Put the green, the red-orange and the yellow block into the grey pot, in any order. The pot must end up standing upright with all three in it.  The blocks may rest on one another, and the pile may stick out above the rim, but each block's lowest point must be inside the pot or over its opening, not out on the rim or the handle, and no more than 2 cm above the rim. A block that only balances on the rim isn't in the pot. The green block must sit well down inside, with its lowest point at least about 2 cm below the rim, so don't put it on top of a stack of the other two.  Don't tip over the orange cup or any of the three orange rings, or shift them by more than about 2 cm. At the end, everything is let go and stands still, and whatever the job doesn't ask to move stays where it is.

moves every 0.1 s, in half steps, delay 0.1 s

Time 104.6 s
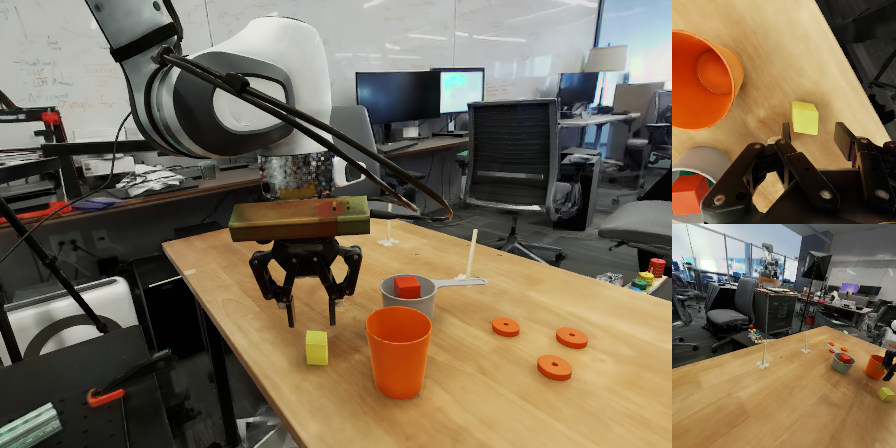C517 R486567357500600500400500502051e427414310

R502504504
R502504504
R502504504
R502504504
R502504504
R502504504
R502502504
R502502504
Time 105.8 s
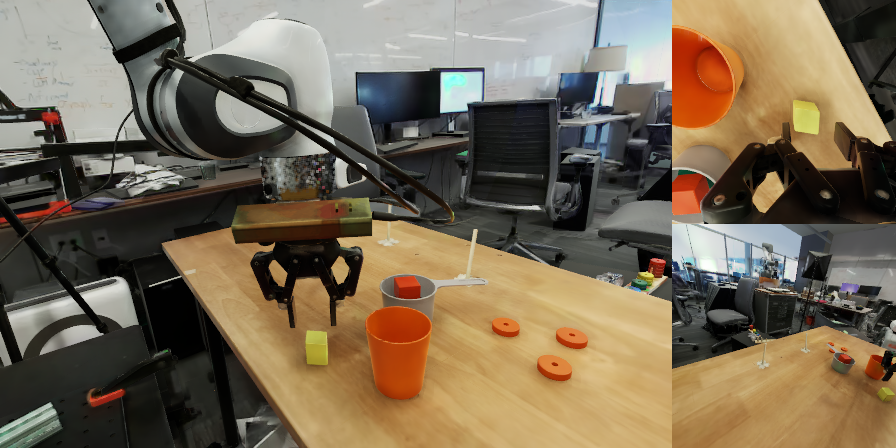C517 R486567358500600500400500501051e428415310

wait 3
R502518499
R507534501500498500500
R507548501
R504558505
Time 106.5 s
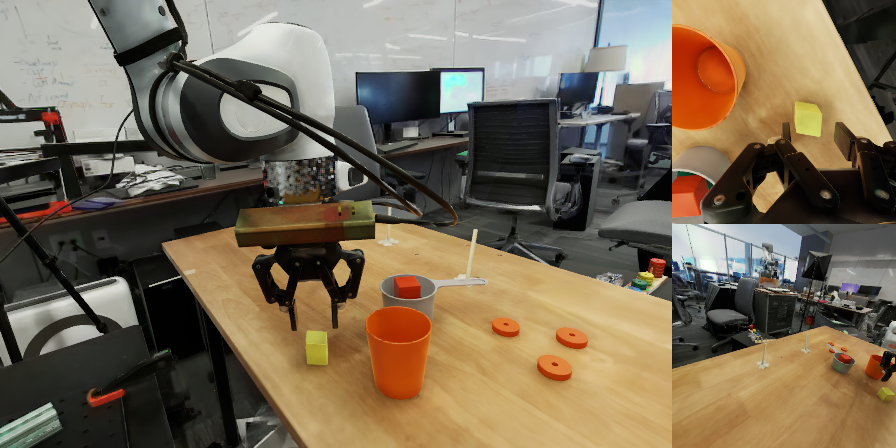C517 R487570357500600500400500500051e431416310

R498552505
R493540508
R494524510
R495510509
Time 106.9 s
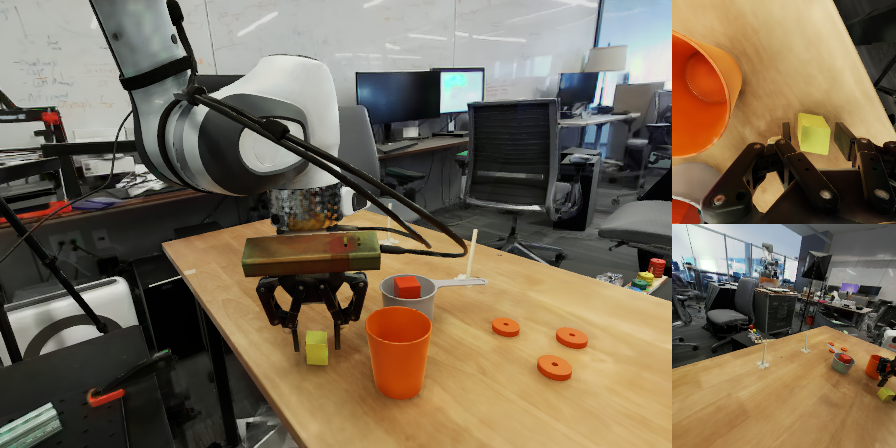C517 R487577356499600500400499499051e438418311

R500502509
R501498506
R501498506
R498498505
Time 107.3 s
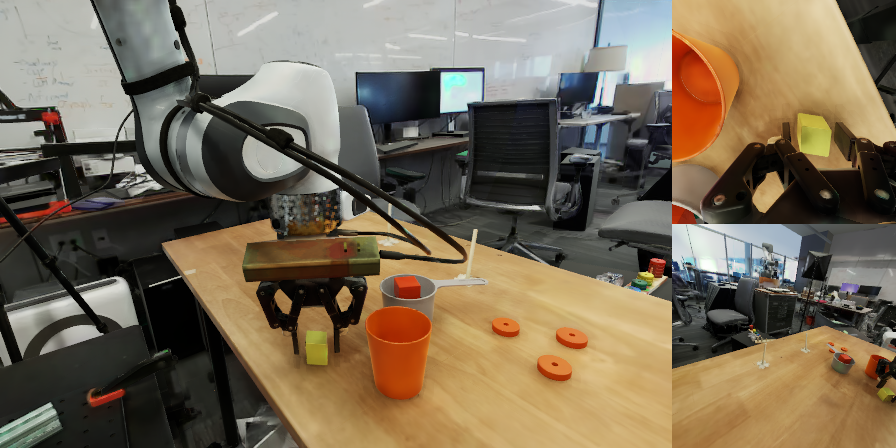C517 R487577357499600500400499500051e440419311

R498498505499502498460
R499498503499500498460
R500498500499500498460
R501498497500500500462
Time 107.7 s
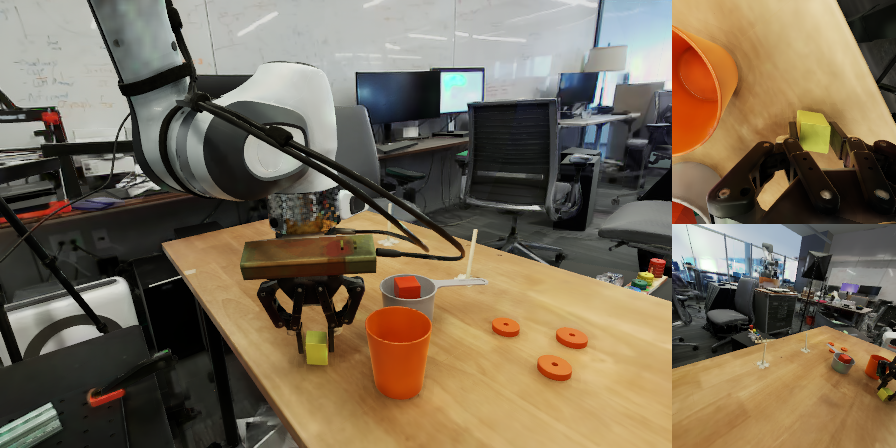C517 R486577357500600500400500500029e439419311

R504476500500500500471
R505454502500500500472
R529426515500500500472
R552406524
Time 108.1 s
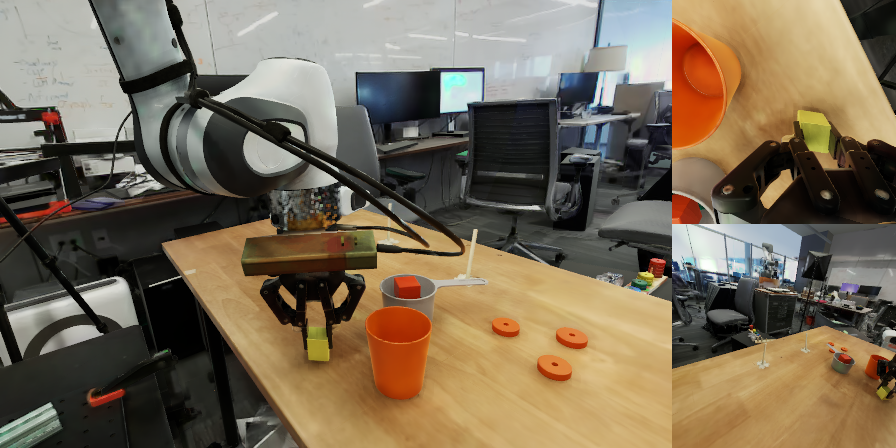C517 R488574359500600501400500502028e437418311

R574400533
R585404543
R582422545498496505490
R575440546499496507490
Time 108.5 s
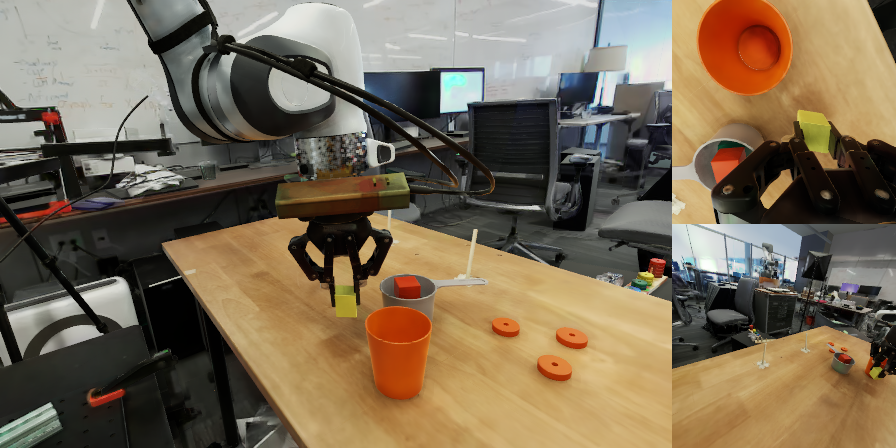C517 R501560365503600500400503502028e433416311

R562456541500496509490
R558472543502496508490
R556484542502496508490
R552492539500496509490
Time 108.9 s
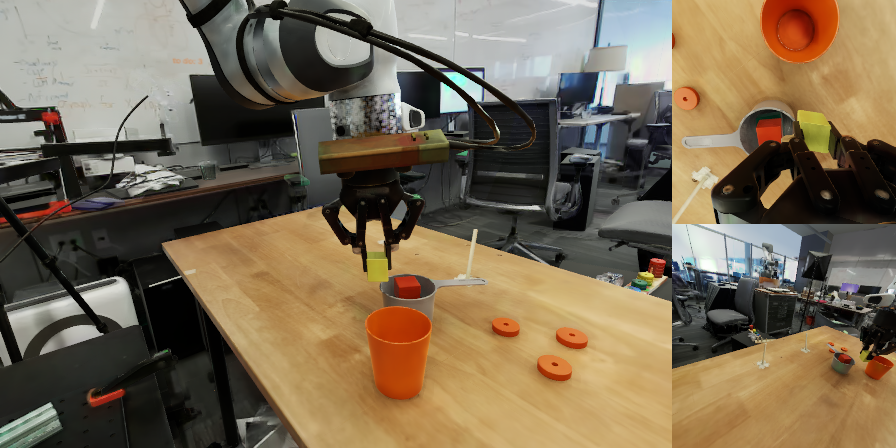C517 R511553371504600500400504502028e435417311

R545496534500496509490
R534500524500496509490
R525510519499496507490
R520516515499496507490
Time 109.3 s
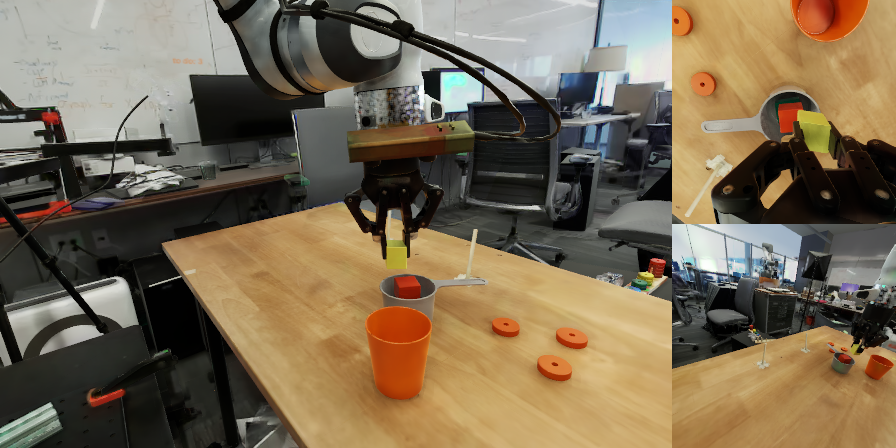C517 R517552375503600501400503502028e440419312

R515518513496496506490
R512518512496496506490
R512516512498498505490
R511514513
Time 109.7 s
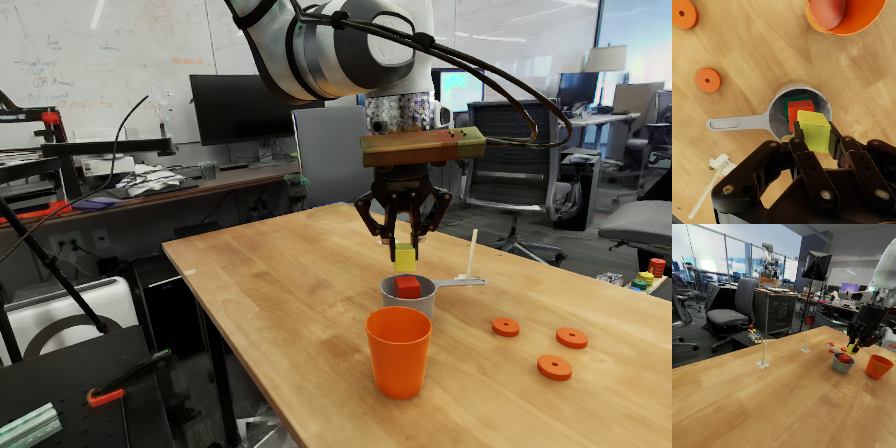C517 R520554376502600501400502501028e444421312

R511514513
R507512510
R504510509
R501506506
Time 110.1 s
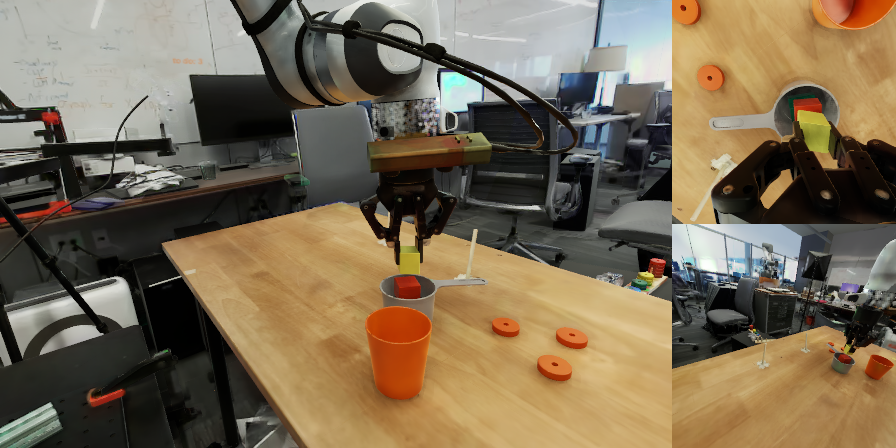C517 R522555377502600501400502501028e446423313

R500502504
R497502504
R497500504
R496502502
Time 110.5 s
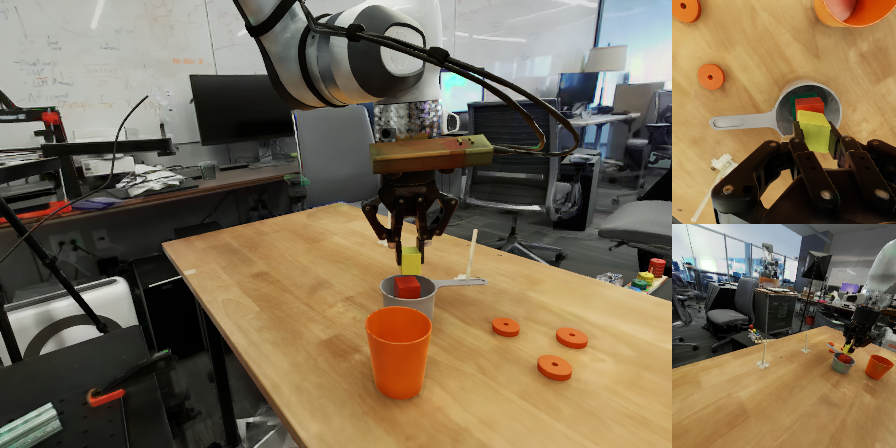C517 R522556377501600501400501501028e447423313

hold
hold
hold
hold
